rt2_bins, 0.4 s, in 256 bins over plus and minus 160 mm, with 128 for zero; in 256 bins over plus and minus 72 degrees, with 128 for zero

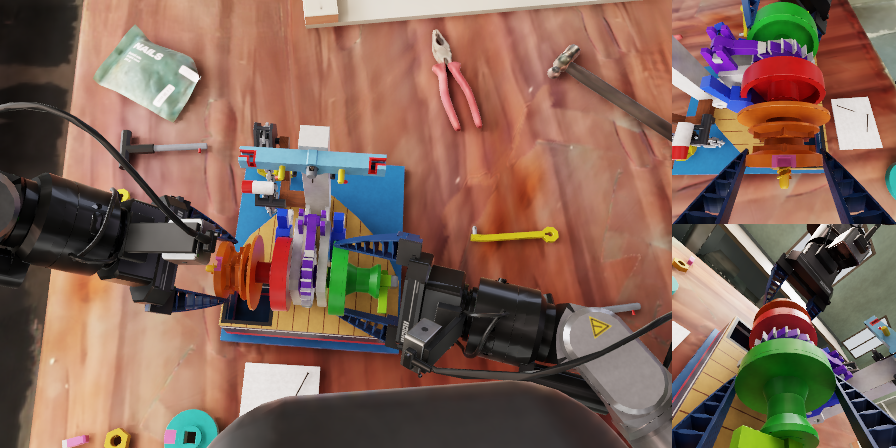R 314 -29 136, 35 92 -16, 64 -11 76, 90. L 336 118 137, -5 -69 -72, -98 16 -8, 70. Camera 134 -7 775, 37 -3 -93, -7 -100 0

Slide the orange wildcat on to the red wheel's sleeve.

0 128 128 128 128 128 128 67 127 122 128 128 128 128 116
